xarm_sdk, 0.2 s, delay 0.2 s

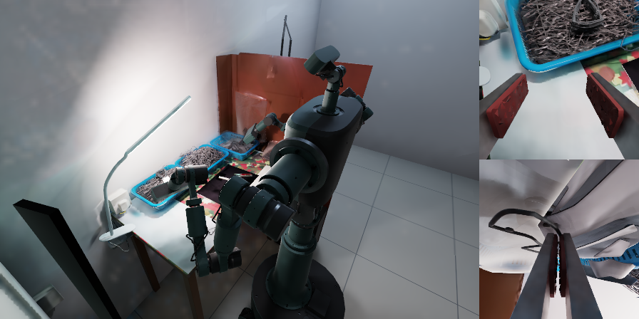R 591 -367 59, 64 24 -73, -36 93 0, 1. L 499 283 147, 61 -19 -77, -29 -96 0, 46. Camera -176 701 826, 48 -67 -56, -81 -59 0
right.set_servo_cartesian([590.7, -366.6, 58.8, -179.6, 43.2, -158.7])
right.set_gripper_position(8)
left.set_servo_cartesian([499.5, 282.7, 146.6, 179.8, -40.1, -17.0])
left.set_gripper_position(455)

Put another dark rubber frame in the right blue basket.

right.set_servo_cartesian([590.6, -366.6, 53.4, -179.7, 43.2, -158.6])
right.set_gripper_position(163)
left.set_servo_cartesian([499.6, 282.5, 146.8, 179.8, -40.1, -17.0])
left.set_gripper_position(447)
